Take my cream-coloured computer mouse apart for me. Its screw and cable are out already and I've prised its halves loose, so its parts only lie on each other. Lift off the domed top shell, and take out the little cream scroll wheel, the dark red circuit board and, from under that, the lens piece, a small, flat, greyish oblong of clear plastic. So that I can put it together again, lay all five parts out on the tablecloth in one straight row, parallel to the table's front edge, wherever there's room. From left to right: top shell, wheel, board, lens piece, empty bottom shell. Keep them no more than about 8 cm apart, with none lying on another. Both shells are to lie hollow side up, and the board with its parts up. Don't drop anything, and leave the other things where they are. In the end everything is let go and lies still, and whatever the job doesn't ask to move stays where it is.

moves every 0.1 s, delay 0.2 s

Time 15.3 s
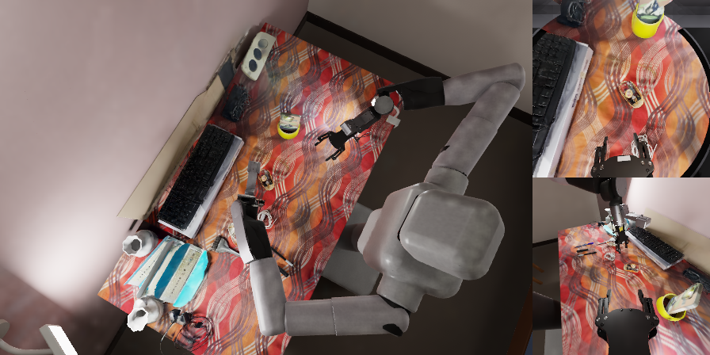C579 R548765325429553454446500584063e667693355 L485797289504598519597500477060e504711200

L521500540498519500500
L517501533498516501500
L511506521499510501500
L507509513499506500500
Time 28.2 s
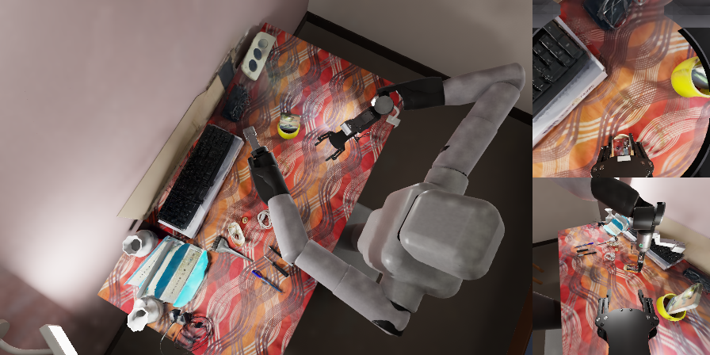C579 R548765325429553454446500584063e667693355 L492809317497600507592500540038e518714242

L493469488500510500500
L489481476499518501500
L486495465498524501500e483468476
L487503460498526501500e486466477
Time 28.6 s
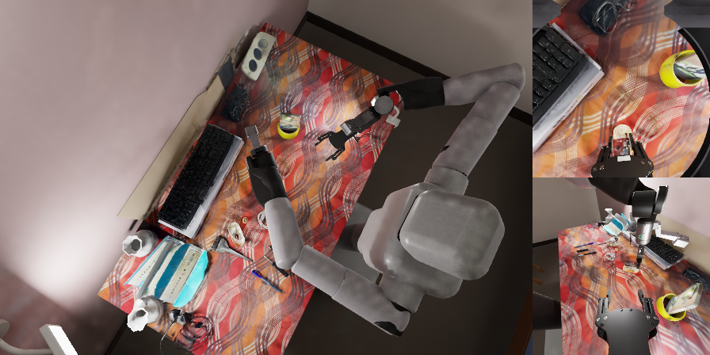C579 R548765325429553454446500584063e667693355 L491800312499600506597499525038e513707236

L482502456498528503500
L485504458498527502500
L486505460497525501500
L488512469498519501500
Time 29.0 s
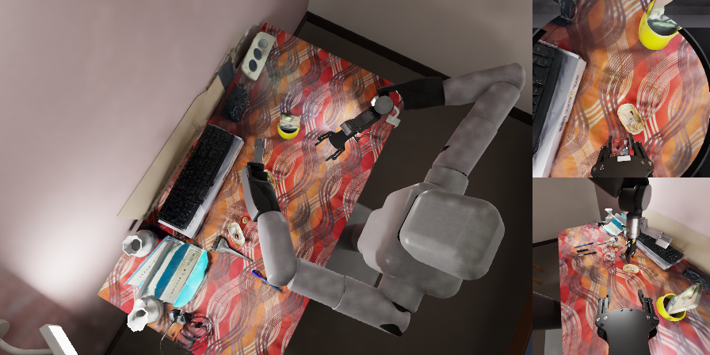C579 R548765325429553454446500584063e667693355 L488802299501600505599500489038e508698228

L490518477499513501500e494511486
L495519487499507500500e496519489
L501517496
L499508501
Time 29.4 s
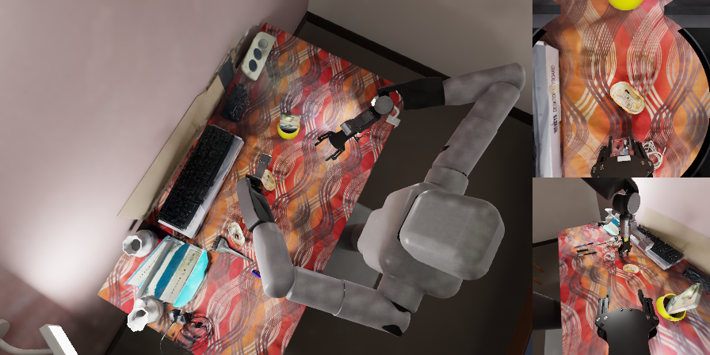C579 R548765325429553454446500584063e667693355 L484809287501600502593500464038e506696222

L498502501
L497499502
L497498502
L498498502
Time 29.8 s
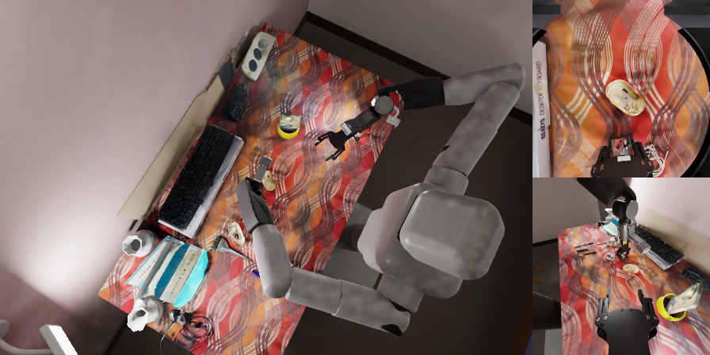C579 R548765325429553454446500584063e667693355 L484812287502600502593499464038e506699221

L498498502
L498499502
L498499501
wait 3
L500499500500500500514
L500499500500500500506
L500494500
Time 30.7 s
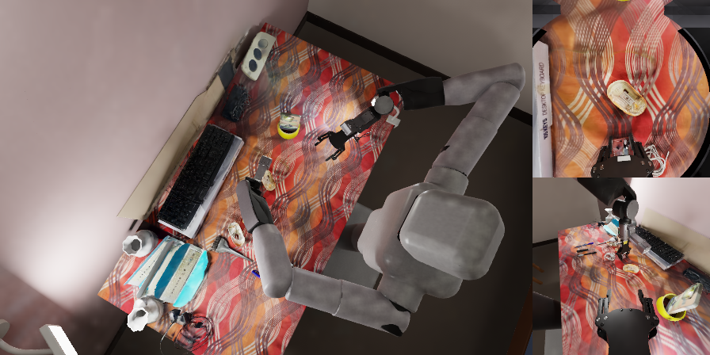C579 R548765325429553454446500584063e667693355 L484811287501600502593500464041e506699221

L500488500
L503480504500496500500
L506476507501491500500e497496491
L511481516502485500500e498506493
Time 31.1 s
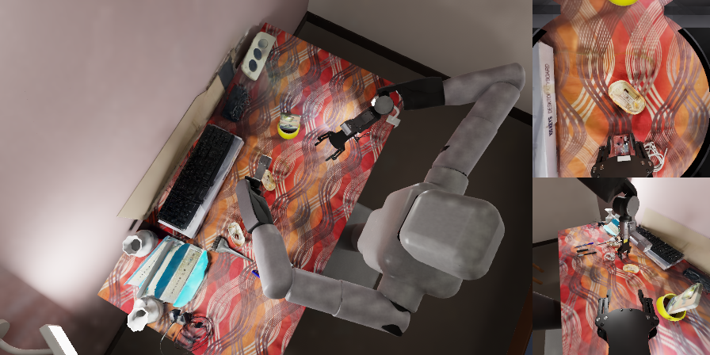C579 R548765325429553454446500584063e667693355 L484807287501600502594500466044e506698221

L515489521503479499500
L521496524503477498500
L521497525503475499500
L521498525503475498500
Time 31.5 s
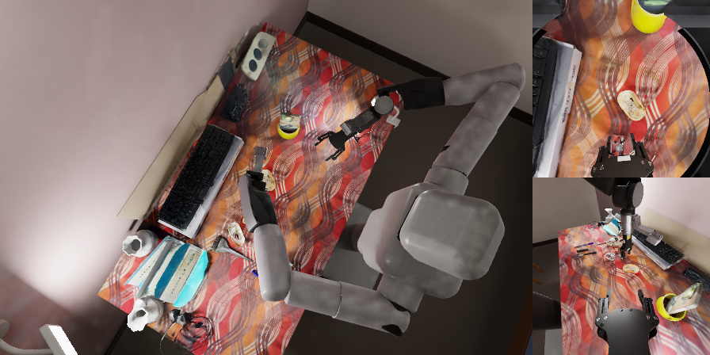C579 R548765325429553454446500584063e667693355 L487801295498600505600502494044e506701220

L522498524503476497500e506515512
L515499519502480500500
L513500518502482500500
L511506512501489499500e504495513
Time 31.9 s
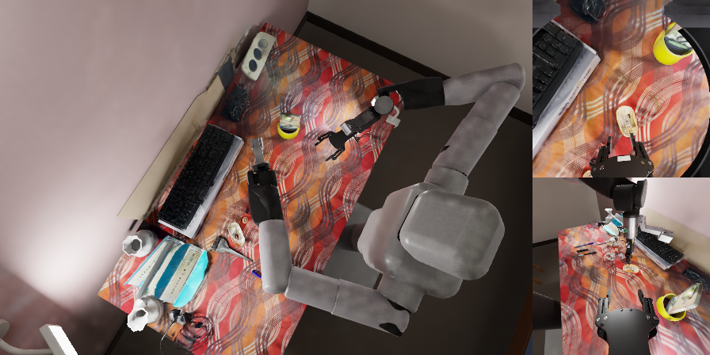C579 R548765325429553454446500584063e667693355 L494799304496600509596501528044e507709222

L506509507501494500500e503492512
L500506501
L500503499
hold
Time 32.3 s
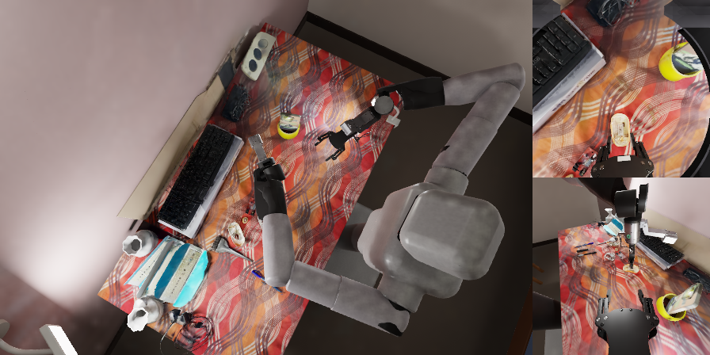C579 R548765325429553454446500584063e667693355 L497801307496599510592500538044e508709226

hold
L501503500499500499477
L501505501498500499477
L501509500498500499485
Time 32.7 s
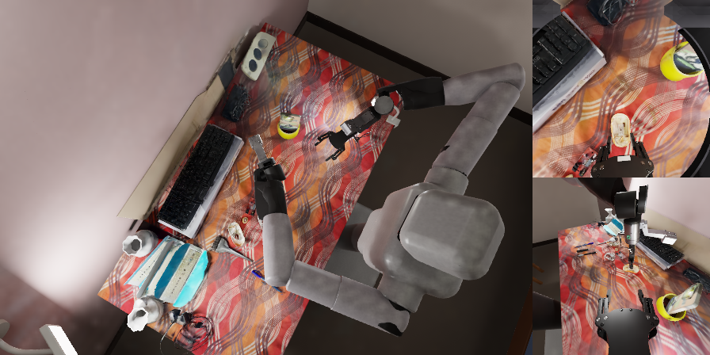C579 R548765325429553454446500584063e667693355 L496802307496599510592500539036e509709227

L501512500498500499500
L501515499497500499500e505500512
L502516500e506500513
L499513500
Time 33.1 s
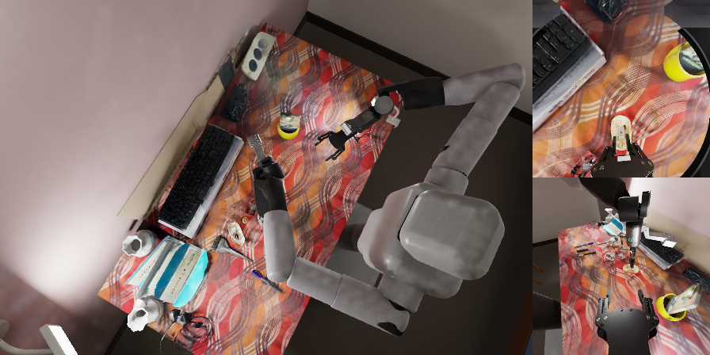C579 R548765325429553454446500584063e667693355 L497805308497600508592500539021e510710229

L499512499499500500500
L502511499
L502509499
L501505499
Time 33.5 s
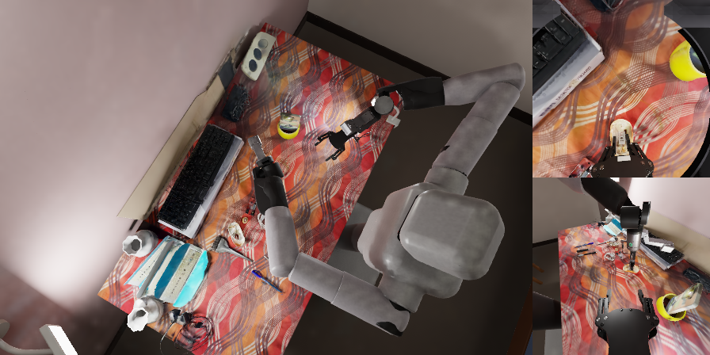C579 R548765325429553454446500584063e667693355 L496810308497600506592501539021e512711232

L501503499e501496503
Le501495503
hold
hold
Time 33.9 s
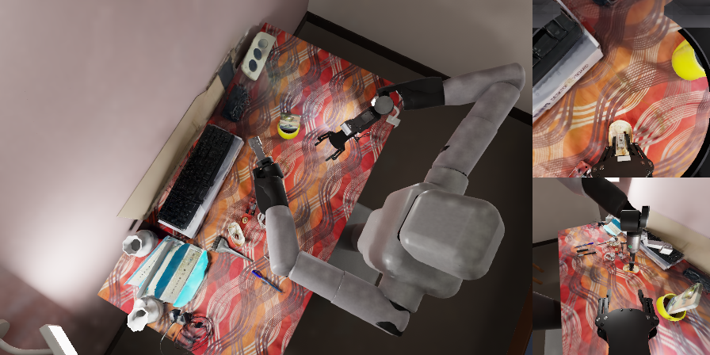C579 R548765325429553454446500584063e667693355 L496812308497600506592500539021e512711233

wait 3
L501500500500500499495
L501500500500500499495
L499500500500500500492
L499500500500500500492
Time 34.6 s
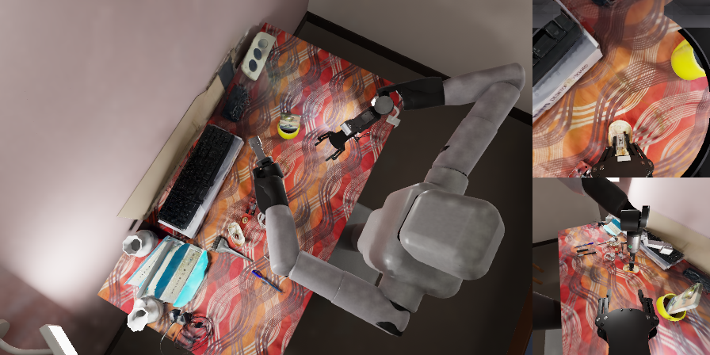C579 R548765325429553454446500584063e667693355 L497812308498600506592500539017e512711233

L499500500500500500493
L500500500500500500495
L500500500500500500495
L500500500500500500506
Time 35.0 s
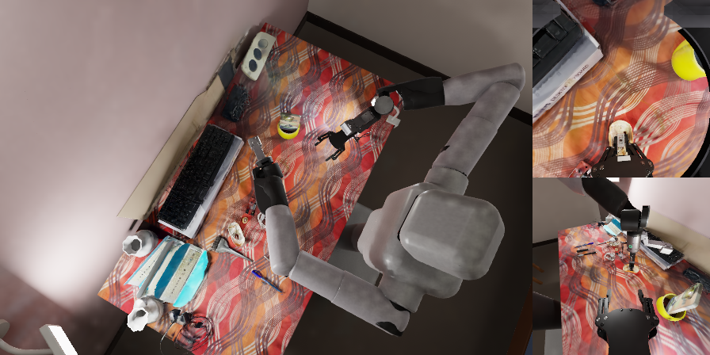C579 R548765325429553454446500584063e667693355 L497812308498600506592500539016e512711233

hold
hold
hold
L500490500
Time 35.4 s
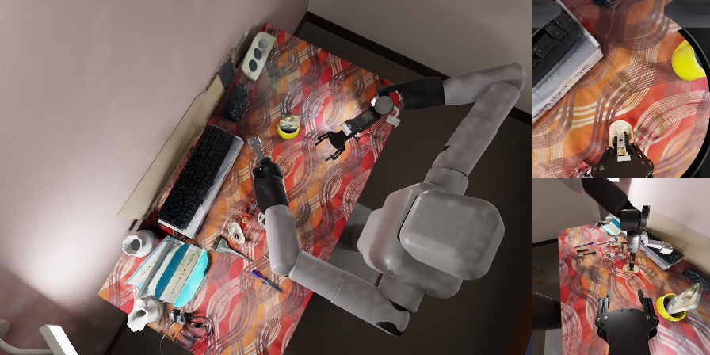C579 R548765325429553454446500584063e667693355 L497812308498600506592500539016e512710233

L500480500
L494472493
L490470486
L482486473
L478503465
